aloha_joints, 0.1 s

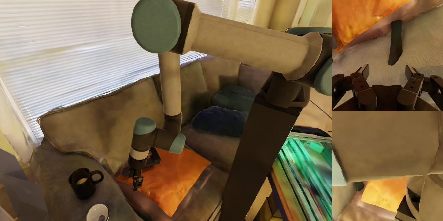R joints -145 -11 105 -196 -80 150, 335 456 253, 6 26 -96, -92 39 5, 66. Camera -75 672 907, 59 -60 -55, -72 -70 0
[-2.525, -0.191, 1.837, -3.424, -1.393, 2.614, 0.78]

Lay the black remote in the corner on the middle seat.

[-2.567, 0.060, 1.722, -3.679, -1.278, 2.631, 0.78]
